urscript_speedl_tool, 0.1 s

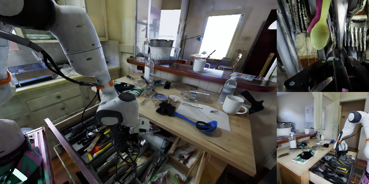R -9 558 414, 8 99 6, -62 0 79, 8. Camera 415, 1 45 89, 100 -3 0

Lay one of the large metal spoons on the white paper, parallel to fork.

speedl(in_tool([-0.032, 0.001, -0.145, 0.00, 0.00, 0.00]), a=5)
rq_move(255)
